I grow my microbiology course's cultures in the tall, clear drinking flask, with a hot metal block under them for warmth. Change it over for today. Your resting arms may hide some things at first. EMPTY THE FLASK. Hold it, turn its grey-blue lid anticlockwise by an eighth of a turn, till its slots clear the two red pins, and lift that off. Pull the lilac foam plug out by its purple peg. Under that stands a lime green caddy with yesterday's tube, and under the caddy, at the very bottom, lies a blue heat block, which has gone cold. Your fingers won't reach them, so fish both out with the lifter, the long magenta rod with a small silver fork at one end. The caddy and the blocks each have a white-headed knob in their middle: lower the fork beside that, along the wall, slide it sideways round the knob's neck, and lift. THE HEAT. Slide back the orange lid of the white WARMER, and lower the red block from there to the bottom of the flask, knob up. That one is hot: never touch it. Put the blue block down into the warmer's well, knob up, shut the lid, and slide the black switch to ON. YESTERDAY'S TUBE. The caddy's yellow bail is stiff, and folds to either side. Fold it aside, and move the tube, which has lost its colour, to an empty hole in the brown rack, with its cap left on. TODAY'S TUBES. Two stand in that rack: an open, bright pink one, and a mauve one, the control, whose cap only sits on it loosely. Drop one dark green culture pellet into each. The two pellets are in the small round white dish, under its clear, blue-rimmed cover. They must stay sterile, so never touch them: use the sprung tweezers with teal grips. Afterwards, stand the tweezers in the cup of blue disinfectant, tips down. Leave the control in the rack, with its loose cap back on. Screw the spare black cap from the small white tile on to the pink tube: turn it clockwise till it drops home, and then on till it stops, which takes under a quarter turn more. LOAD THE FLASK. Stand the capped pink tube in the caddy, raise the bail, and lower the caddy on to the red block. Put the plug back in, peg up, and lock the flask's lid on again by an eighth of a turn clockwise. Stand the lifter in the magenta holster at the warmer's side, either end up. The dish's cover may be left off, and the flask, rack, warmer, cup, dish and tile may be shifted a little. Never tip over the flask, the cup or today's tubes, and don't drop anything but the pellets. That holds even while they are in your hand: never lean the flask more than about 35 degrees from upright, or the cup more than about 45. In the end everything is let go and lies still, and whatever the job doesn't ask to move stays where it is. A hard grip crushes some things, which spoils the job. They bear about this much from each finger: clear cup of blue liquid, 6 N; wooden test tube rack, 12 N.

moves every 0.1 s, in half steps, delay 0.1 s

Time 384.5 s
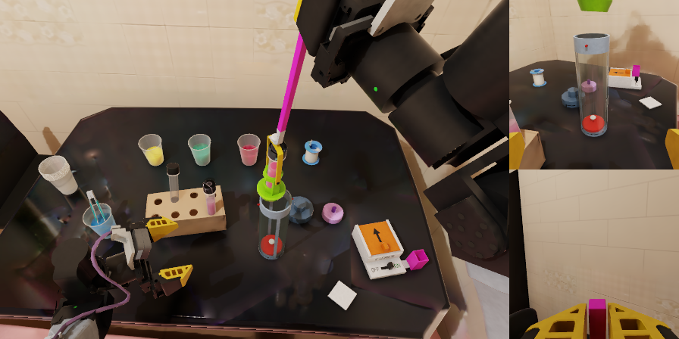C550 R517529337451472583586499551010 L467649328591502541541500409093

R493536555490508497492
R491536555490506497492
R489538555490506497492
R491538553490506497492
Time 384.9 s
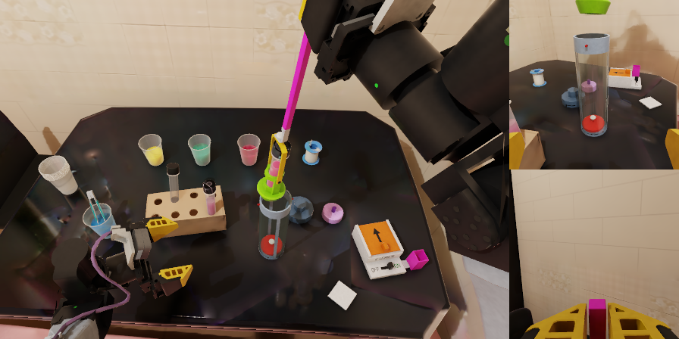C550 R518531339453474584587499549010 L467649328591502541541500409093

R492536549492506497492
R494534545494506499492
R495528539494506499492
R498520528496504498492
